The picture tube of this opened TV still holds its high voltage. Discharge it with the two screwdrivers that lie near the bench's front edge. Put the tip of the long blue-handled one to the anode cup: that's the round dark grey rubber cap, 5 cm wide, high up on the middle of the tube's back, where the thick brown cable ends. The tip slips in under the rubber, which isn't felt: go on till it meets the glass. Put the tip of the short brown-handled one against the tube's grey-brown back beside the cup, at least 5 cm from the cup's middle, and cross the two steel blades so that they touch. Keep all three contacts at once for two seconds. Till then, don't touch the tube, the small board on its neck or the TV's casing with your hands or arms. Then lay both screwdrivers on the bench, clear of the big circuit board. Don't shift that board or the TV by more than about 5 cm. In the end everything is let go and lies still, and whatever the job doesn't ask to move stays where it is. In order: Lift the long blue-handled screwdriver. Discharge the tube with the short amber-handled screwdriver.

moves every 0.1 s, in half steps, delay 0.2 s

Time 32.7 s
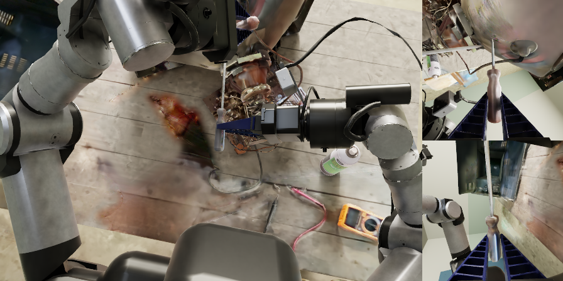C575 R504667300406532513533594508021e601675248 L520642342554574541491457590020e433632291

R476556438501488458490 L480500447510526505490
R476560438501486458490 L472516440513532507490
R476568438501486458490 L457536433515536509490
R474572440503486458490 L449548427519540511490
R478584441503484458490 L445564434521540513490
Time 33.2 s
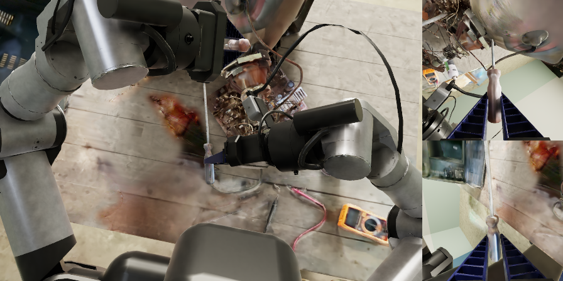C575 R499683286425566506566574511021e599664255 L515643330558574535512450586020e424634289

R482592445503484458490 L444576440521540513490
R495600452501488458490 L442586448521538515490
R503604456499490460490e440516534 L443590456523536514490
R517608463499492462490e448528524 L447592464525534514490
R528606464497494462490 L448592470525534514490
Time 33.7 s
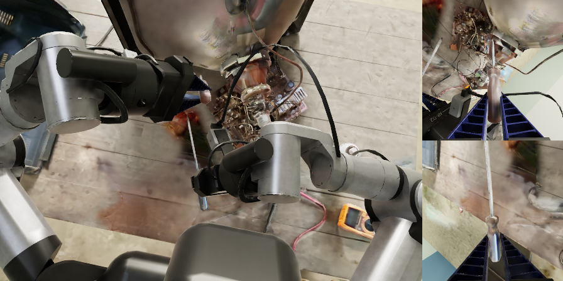C575 R496704276452588503587546518021e588659264 L500660316560575529544440567020e405644282

R538606467497498464490 L450590475525534516490
R540604471498500466490 L451586481525532516490
R540592469496500470490 L453584487525532516490
R534582472496498474490 L453582493527530518490e466528450
R523566478497498482490 L452582497527528518490
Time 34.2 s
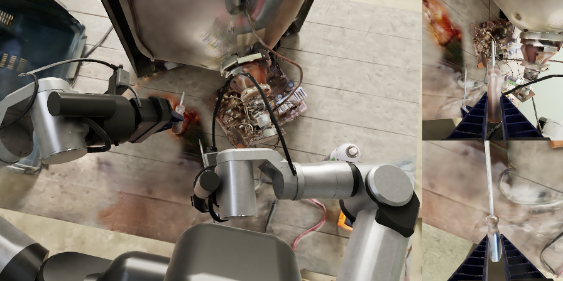C575 R504735269487599502598512518021e577667269 L485687310557577529572436528020e388653266

R513554483497498490490 L454584497527528518490
R505540488 L450588499527526518490
R499532488 L450588498527526518490
R497520490e498500500 L450588496527526520490
R497512490e498496502 L451588491527526518490
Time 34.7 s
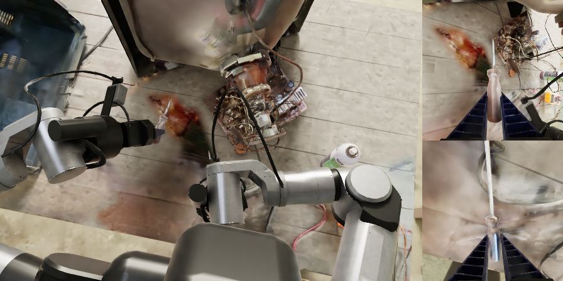C575 R509750267498600502599501517021e573673268 L471710312551578537585449489020e381659252

R500502494 L451584485527526518490
R500498494 L450580479527524518490e488506441
R498498494 L454572473527524518490e490502439
R498498494 L453570465527524520490
R498498494 L463554464523522518490
